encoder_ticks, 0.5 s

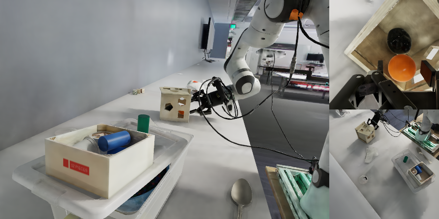R joints -26 25 -33 -124 100 109 -4, 485 -400 58, 89 22 -40, 44 -65 62, 60. Camera 354 611 341, 24 -93 -29, -96 -27 7
1747,2335,1676,632,3186,3291,2007,60

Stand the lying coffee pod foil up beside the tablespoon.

1730,2287,1654,592,3133,3256,2004,60
